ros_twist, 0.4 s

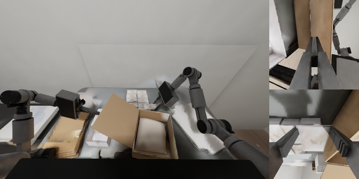R 569 -145 74, -4 45 -89, -100 -7 0, 47. L 424 198 189, -7 -94 -33, 0 -33 94, 0. Base. Head 0 40. Camera 140 1 590, 76 0 -64, 1 -100 0

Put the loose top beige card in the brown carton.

right_twist: {linear: {x: -0.016, y: -0.013, z: 0.086}, angular: {x: 0.14, y: -0.11, z: -0.32}}
right_gripper: {position: 0.044}
left_twist: {linear: {x: 0.000, y: 0.000, z: 0.000}, angular: {x: 0.00, y: 0.00, z: 0.00}}
left_gripper: {position: 0.000}
cmd_vel: {linear: {x: 0.000, y: 0.000}, angular: {z: 0.000}}
head: {pan: 0.00, tilt: 0.00}
